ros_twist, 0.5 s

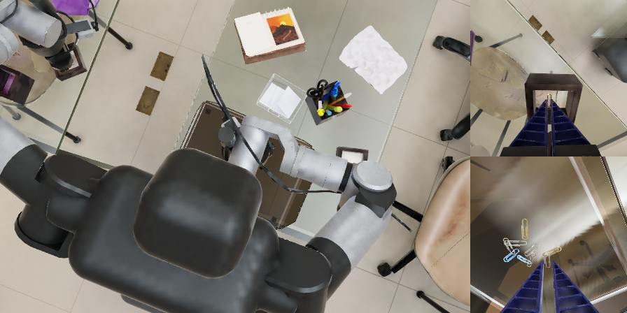R 215 -68 19, 1 0 -100, 81 -58 1, 16. L 291 500 36, 0 -1 -100, -69 -72 1, 7. Camera 109 -67 1408, 7 3 -100, 36 -93 -1

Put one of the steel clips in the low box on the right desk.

right_twist: {linear: {x: 0.001, y: 0.001, z: -0.001}, angular: {x: 0.00, y: 0.00, z: 0.01}}
right_gripper: {position: 0.015}
left_twist: {linear: {x: -0.001, y: 0.001, z: -0.001}, angular: {x: 0.01, y: 0.01, z: 0.00}}
left_gripper: {position: 0.005}
